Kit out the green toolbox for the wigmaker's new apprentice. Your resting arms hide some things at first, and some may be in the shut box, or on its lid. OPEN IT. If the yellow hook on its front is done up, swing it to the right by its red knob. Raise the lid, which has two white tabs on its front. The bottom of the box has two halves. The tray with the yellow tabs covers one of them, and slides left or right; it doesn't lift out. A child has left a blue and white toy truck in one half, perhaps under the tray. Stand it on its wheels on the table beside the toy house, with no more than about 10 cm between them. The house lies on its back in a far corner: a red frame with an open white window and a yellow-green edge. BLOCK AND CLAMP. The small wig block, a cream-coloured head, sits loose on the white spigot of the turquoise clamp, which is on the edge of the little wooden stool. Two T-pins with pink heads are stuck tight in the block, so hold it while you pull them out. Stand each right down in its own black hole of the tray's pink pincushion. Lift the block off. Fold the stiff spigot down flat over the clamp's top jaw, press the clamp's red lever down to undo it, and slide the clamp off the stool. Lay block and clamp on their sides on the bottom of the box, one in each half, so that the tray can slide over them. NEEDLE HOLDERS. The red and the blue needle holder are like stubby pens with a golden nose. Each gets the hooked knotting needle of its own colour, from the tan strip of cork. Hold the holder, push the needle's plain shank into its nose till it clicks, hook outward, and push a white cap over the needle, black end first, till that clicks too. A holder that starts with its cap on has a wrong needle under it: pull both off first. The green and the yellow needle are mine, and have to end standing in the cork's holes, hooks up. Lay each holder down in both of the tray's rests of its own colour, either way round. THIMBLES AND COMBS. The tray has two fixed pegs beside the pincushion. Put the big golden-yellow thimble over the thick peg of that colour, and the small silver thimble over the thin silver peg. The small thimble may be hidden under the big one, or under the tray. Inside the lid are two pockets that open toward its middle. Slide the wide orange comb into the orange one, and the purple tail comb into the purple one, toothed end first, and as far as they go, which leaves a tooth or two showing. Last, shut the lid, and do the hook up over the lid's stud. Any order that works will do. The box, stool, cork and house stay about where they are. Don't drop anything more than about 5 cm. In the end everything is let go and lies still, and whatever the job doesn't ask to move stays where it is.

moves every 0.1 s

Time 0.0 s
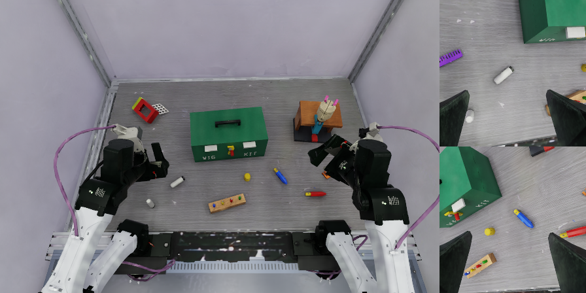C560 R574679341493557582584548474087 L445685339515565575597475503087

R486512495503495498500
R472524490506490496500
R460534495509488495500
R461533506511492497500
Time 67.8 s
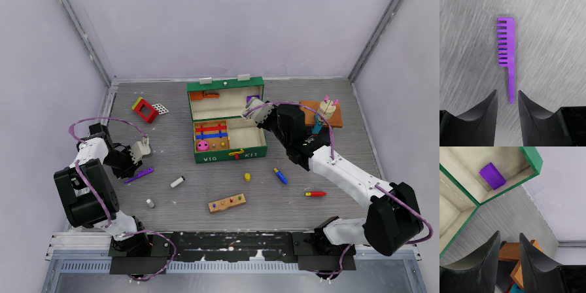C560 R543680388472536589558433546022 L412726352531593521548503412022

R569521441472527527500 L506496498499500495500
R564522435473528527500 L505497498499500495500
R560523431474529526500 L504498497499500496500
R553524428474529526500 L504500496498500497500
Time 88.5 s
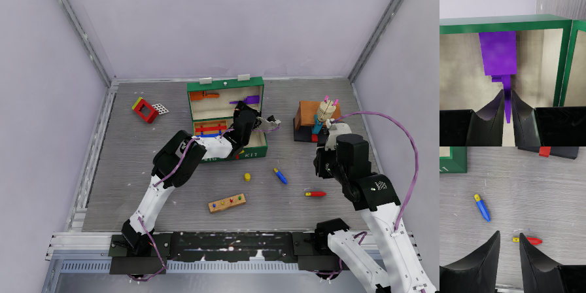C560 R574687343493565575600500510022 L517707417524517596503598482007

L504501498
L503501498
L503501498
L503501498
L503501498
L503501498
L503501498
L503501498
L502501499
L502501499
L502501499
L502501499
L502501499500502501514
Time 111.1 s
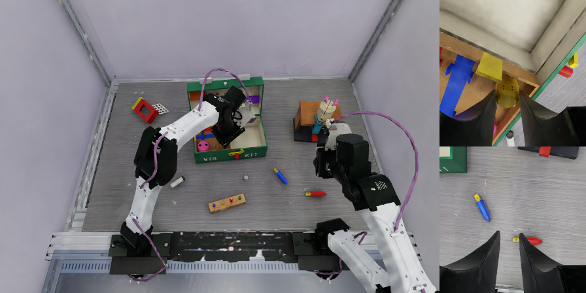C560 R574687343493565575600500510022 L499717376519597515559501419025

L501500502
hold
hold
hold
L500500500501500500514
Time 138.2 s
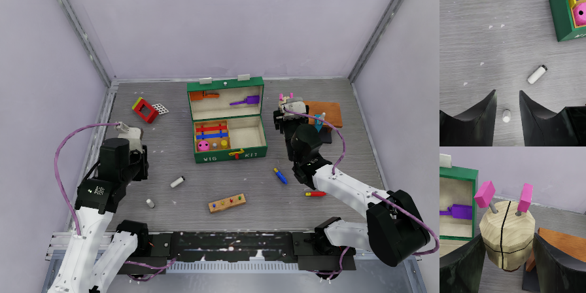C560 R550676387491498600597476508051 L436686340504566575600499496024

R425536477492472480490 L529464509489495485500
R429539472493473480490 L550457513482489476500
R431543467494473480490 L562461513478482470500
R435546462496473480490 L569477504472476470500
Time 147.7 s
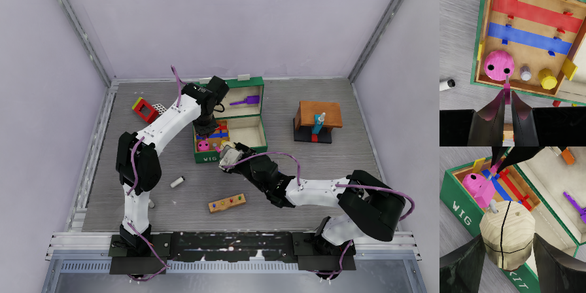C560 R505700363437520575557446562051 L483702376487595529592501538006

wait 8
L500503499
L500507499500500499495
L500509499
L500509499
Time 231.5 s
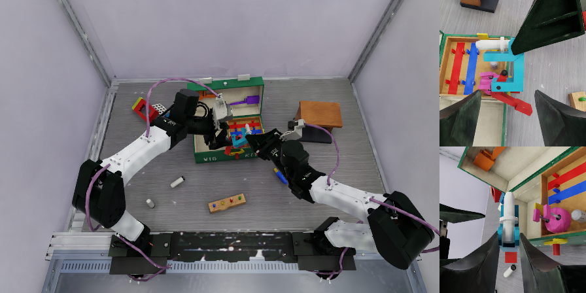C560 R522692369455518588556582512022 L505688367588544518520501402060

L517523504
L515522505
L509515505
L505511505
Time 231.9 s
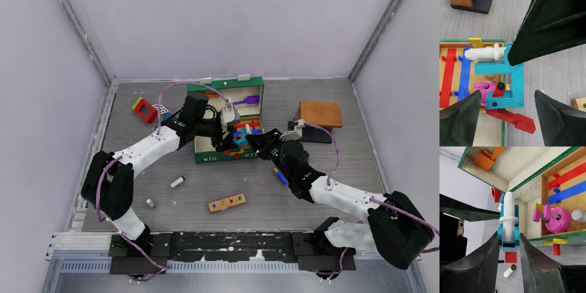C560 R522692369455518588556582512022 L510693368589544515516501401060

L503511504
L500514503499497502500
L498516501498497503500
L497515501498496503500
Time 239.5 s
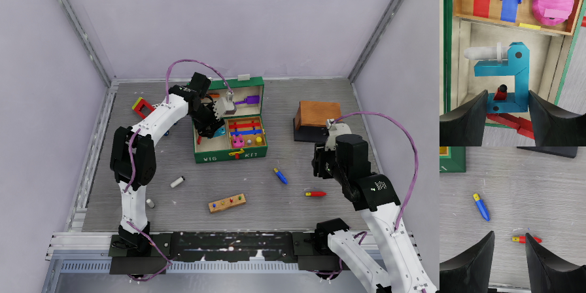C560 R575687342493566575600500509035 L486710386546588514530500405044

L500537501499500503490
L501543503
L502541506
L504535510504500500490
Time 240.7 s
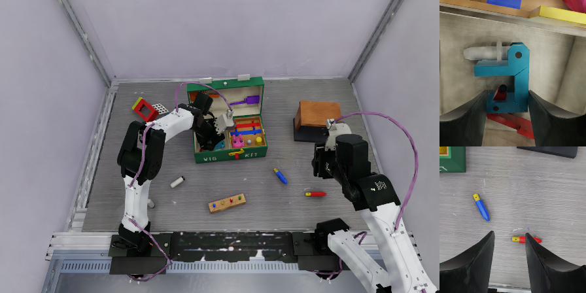C560 R575687343493566575600500509035 L486732385544589512530498405044

L502501505
L502501505
L502501504
L501501504
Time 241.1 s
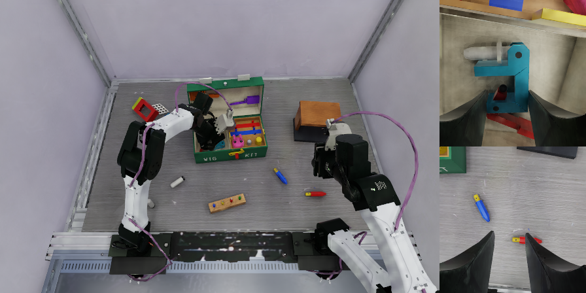C560 R574687343493565575600500509035 L486732385545589512530498405044

L501501503
L501501502
hold
hold
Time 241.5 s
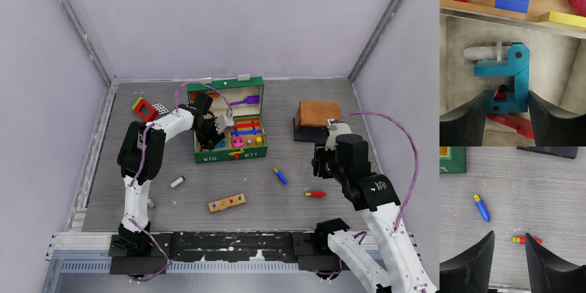C560 R574687343493565575600500509035 L486732386545588514530500405044

hold
hold
hold
R504518496493489489500 L500501499500500501514
R508536492486479478500 L499501499500500501508
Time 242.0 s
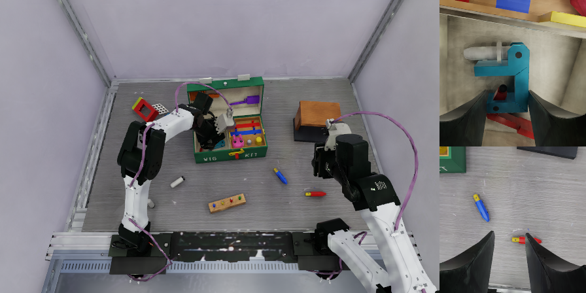C560 R575688343493566575599497511035 L486732386544588514530500405048

R511551488479469469500 L499501500500500501508
R513559485475462464500
R513556483473457465500 L499489499
R514551482474453467500 L500477498
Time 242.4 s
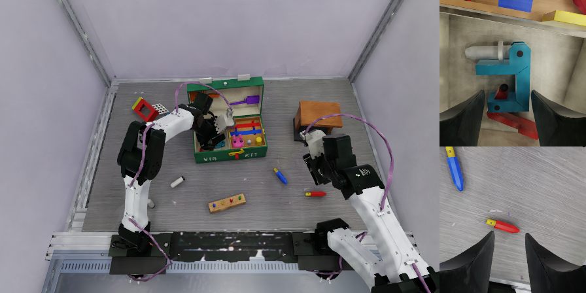C560 R578703341496583556587475543035 L486732386544589514531500405052

R513546483474450471500 L500457498
R512545482473448473500 L501437501
R510544482472447477500 L493424498503495498500
R509543482471446481500 L482419491505490498500
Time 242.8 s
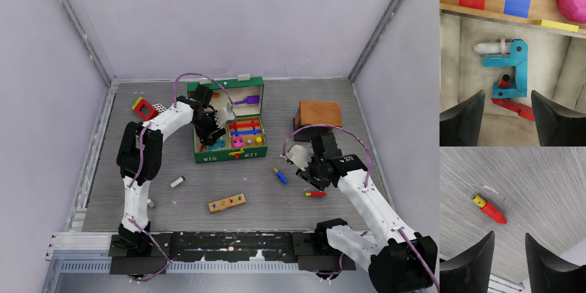C560 R581717339499595531552474581035 L486722387543589514531500405052

R507538482471448486500 L463422476506481498500
R505533482473450490500 L450428468507473498500
R503523484478461494500 L436439459506464498500
R502517484483470496500 L431445457507458497500
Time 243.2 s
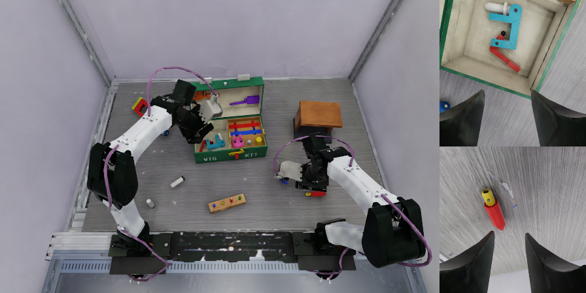C560 R582726338501599510513490599035 L472702376539587530552506415052

R501509485487480498500 L432451454509455494500
R501505485490487499500 L433455452511452492500
R501504485491492499500 L434462448514450488500
R501503484492494500500 L436468447516448486500
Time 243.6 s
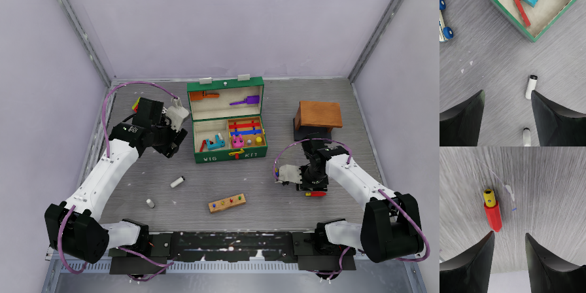C560 R582727338502600508503492600035 L453690358526580554583510445052

R500503484492495500500 L442481447515451485500
R501503484492496500500 L449489450514453485500
R501503485492497499500 L462496463509464488500
R501503487494498499500 L472501474505472490500
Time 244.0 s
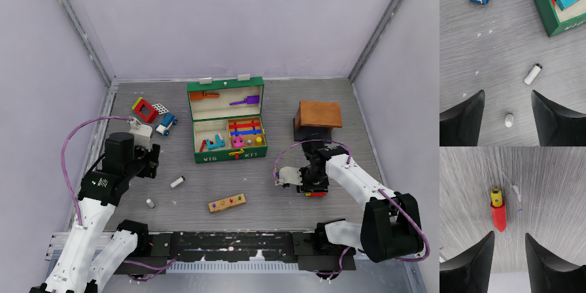C560 R582728336501600504500496600035 L440686342512566574598503482052

R501502491496499499500 L483501488501482494500
R501501495 L490504495499489496500
L494501498499493498500
L495499499500495499500
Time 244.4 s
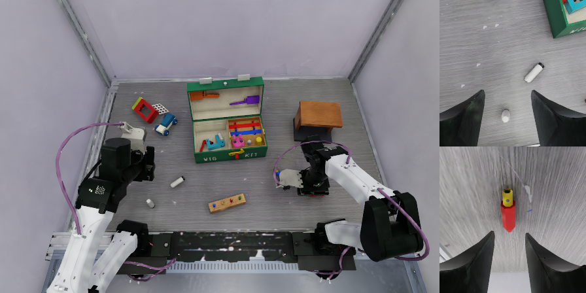C560 R582728334502600500499500600035 L438686340507566575600500491052

L496499500501495499500
L496499500501496499500
L496498500501497499500
L498498500
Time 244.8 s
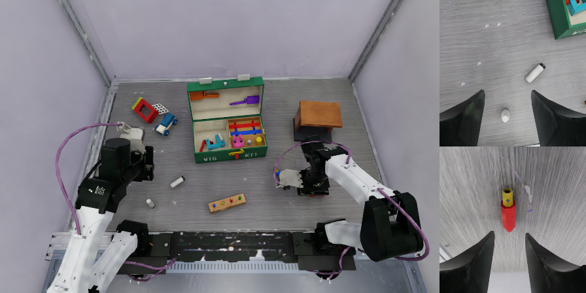C560 R582728334502600500499500600035 L437687340505566575600499494052

L499498500
hold
hold
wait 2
R499504499
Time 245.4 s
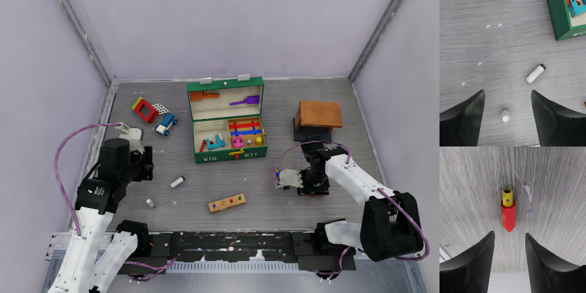C560 R582728334502600500499500600035 L437686340505566575600499495052

R498509498
R498515498
R498518501
R498517503
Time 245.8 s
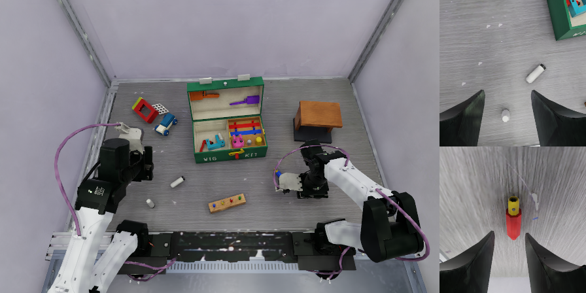C560 R583732333502600500499500600035 L437686340505566575600499495052

R498516504
R498512504
R498510504
R498507504
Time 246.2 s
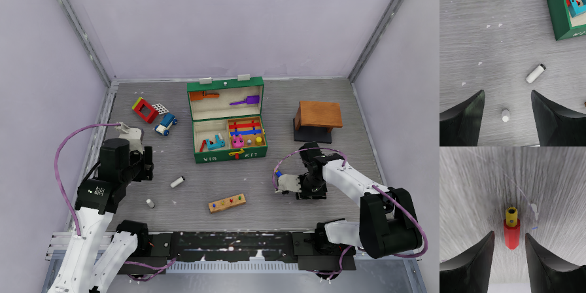C560 R582735333502600501499499600035 L437686340505566575600499495052

R498507502
R499505501
R499504500
R499503500
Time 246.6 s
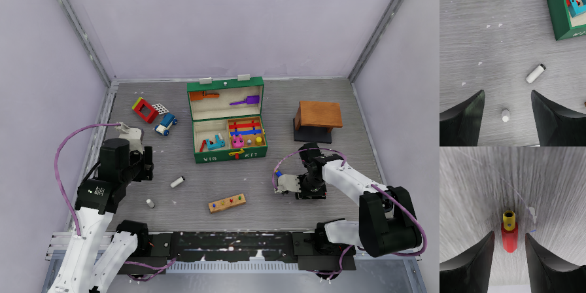C560 R582736334502600502499498600035 L437686340505566575600499495052

R499503500
R499503500
R499502499
R499502499
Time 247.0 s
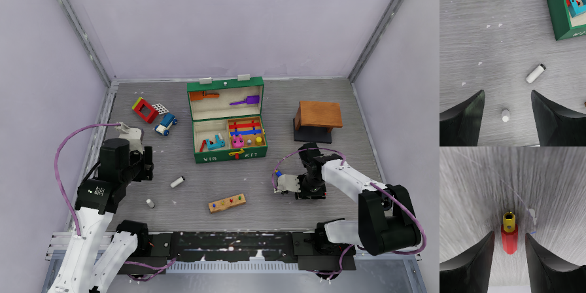C560 R582737334502600501499499600035 L437686340505566575600499495052

hold
hold
hold
hold
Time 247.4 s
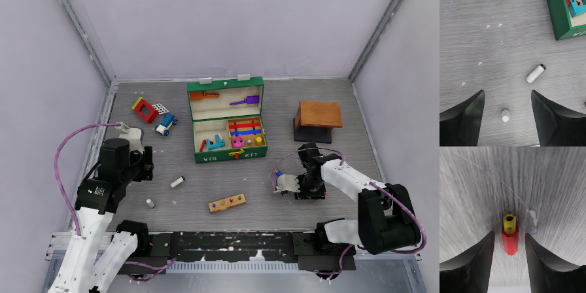C560 R582737333502600501499499600035 L437686340505566575600499495052

hold
R500500501500500500465
R500500501500500500465
R500500501500500500477
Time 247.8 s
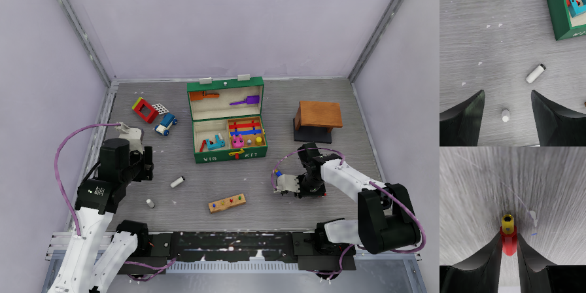C560 R582737333502600501499499600016 L437686340505566575600499495052

R500499501500500500484
R500499501500500500484
R500499501500500500484
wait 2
R500485500
R500472500
R492459504499500503490
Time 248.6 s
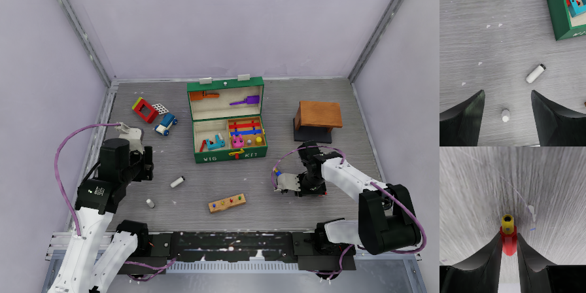C560 R582734334502600501499499600016 L437686340505566575600499495052

R485453506499500507490
R461455509496501515490
R441461510492501522490
R422467509487501528490
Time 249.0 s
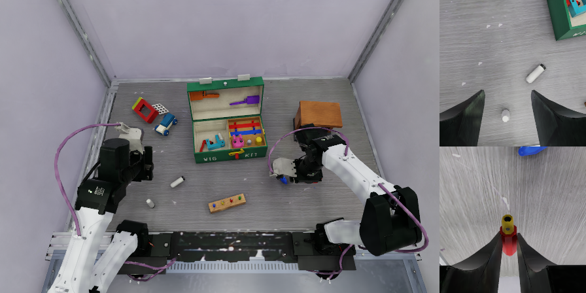C560 R571720342489599502498498600016 L437686340505566575600499495052

R413472507483502531490
R410473502481503532490
R407470499479503532490
R406468498478502531490 L525507498498515502500
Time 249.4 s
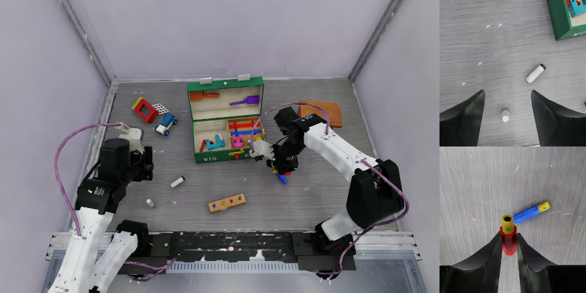C560 R545713347463592488496512599016 L437686340505566575600499494052

R405466499476502530490 L550515496495530503500
R406470503476501527490 L571524493494542504500
R407472507475500525490 L576532494493544504500
R418484516479500520490 L576538492494542504500
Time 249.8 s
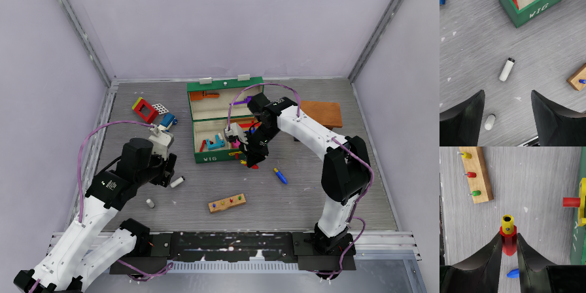C560 R516708352444578471490528595016 L456691338531570564590501456052

R430494523483500516490 L577539490496540503500
R453497518487501511490 L578538488498538502469
R469495511490501509490 L577536487499536501470
R484490500493500507490 L574534485499532500478
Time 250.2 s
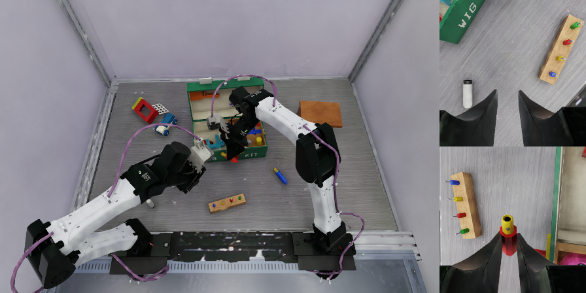C560 R502711360438570464489537592016 L478704334548577543565502424022

R490486495495500506490 L571534483499530499500
R493487494497500505490 L562529482500525498500
R494489494497500505490 L554525483500522498500
R494489495497499505490 L544519485500517497500
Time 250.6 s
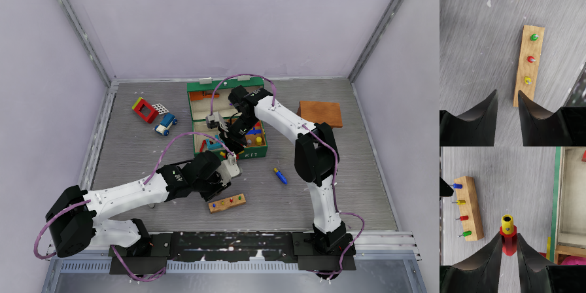C560 R501710359438569463489538592016 L495714328554579527543501410022

R495490495498499505490 L538514487500515497500
R495490496498499504490 L529506491501511496500
R496493497499499503490 L523501494501508496500
R498494499 L517496498501505496500
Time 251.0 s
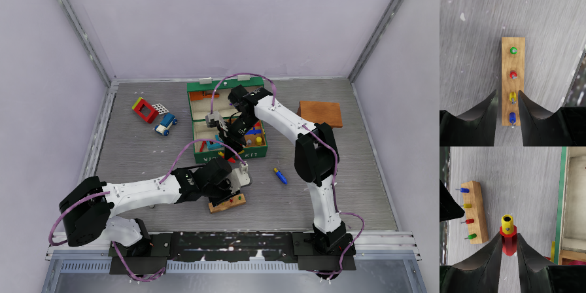C560 R500708358436566461487540591016 L501719325557580522534501406022

R499497500 L513495500500503496500
L510495500500502497500
L508496499500502497500
L507496499
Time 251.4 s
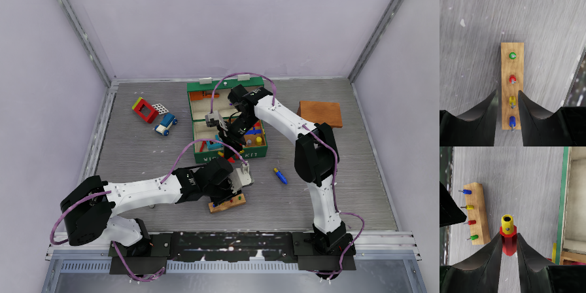C560 R500708358435565461487541590016 L503718326558579522534501406022

L507497499
L506497499
L505498499
L503499499
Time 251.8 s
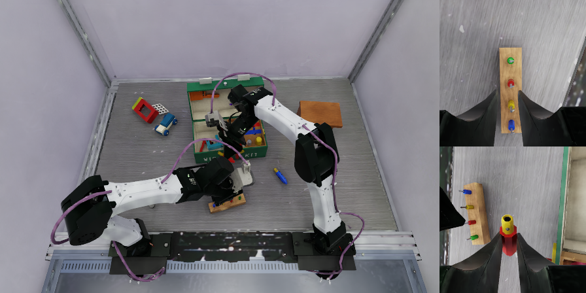C560 R500708358435565461487541590016 L504717326560578521532500405022

hold
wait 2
L500506499
L502512498
L501518498
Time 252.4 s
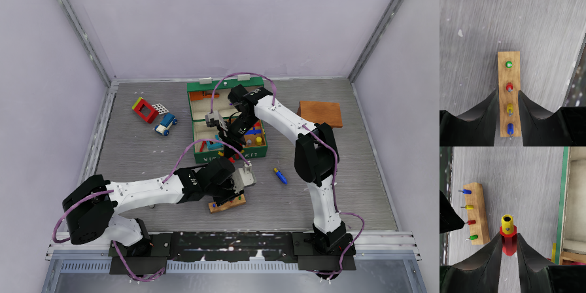C560 R500708358435565461486540590016 L506718325561577520531500405022

L498524498
L494526498
L492527497498499503500
L492523497499499503500
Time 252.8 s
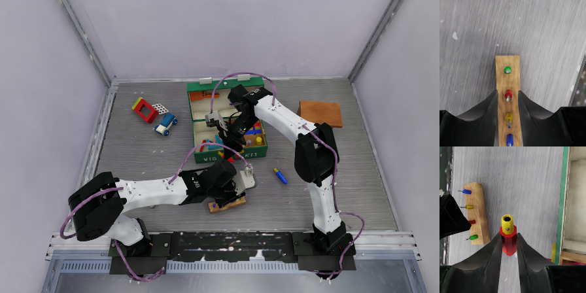C560 R500708358435565461486540590016 L507722326561577520531500405022

L492519498
L491517497
L491516497
L490515496499499503500
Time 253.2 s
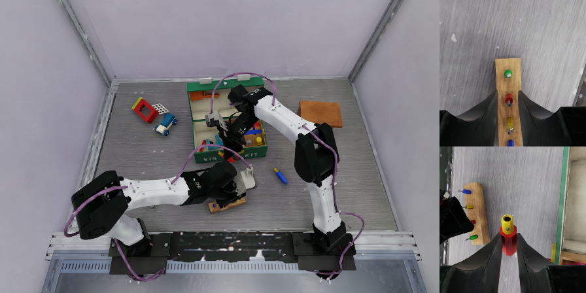C560 R500708358435565461486540590016 L508724326562576521531501405022

L489514496498499503500
L489513496498499503500
L489513496498499503500
L489513496498499503500
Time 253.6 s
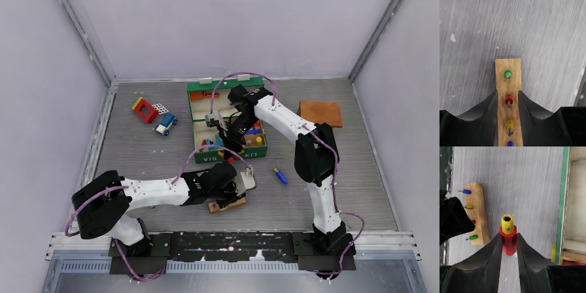C560 R500708358435565461486540591016 L507725326562576520531500405022

L489512496498499503500
L493507498
L497502499
hold
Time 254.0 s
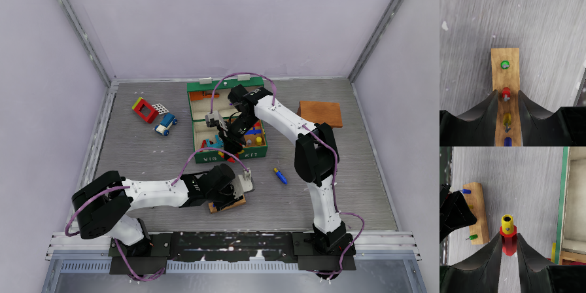C560 R500708358435566461486540591016 L505728324560578519531500405022

L500499500500500500479
L500499500500500500479
L500499500500500500487
L500499500500500500493
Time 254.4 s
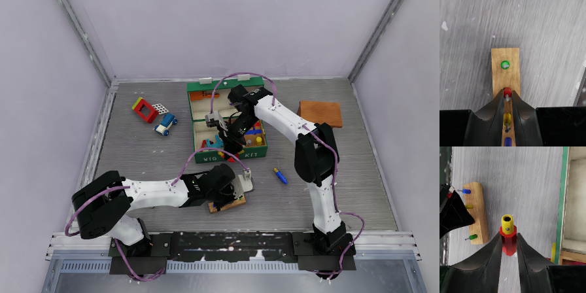C560 R500708358435566461486540591016 L505728324560578519531500405008

L500499500500500500493
L500499500500500500493
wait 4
L500495500
L500491500
L500486500
L500479500
L501473501
L503469502
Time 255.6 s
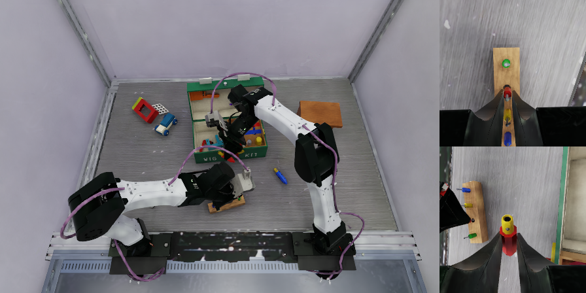C560 R500708358435566461486540591016 L504724324559578519531500405008

L503476502
L502483502
L501490501
L502491501
